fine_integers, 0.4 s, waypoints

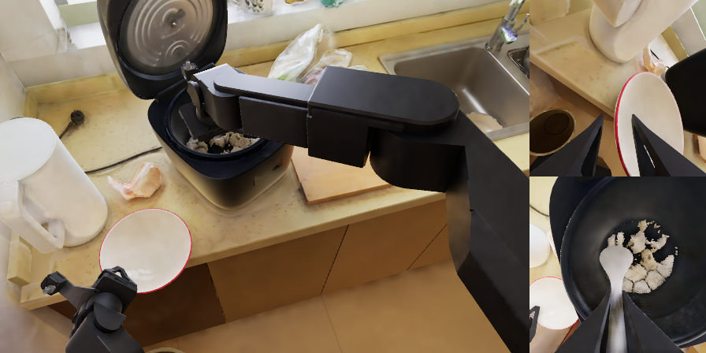R 620 44 189, 28 12 -95, 26 -96 -5, 16. L 428 286 54, 78 0 -63, 43 -74 53, 41. Camera 113 71 773, 54 -15 -83, -27 -96 0
62041,4352,18862,-29974,-3871,-4476,1559,42801,28576,5432,24081,9368,11485,4059

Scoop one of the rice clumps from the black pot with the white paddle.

61835,4538,17963,-29978,-3649,-4380,0,42782,28573,5435,24079,9372,11485,3973
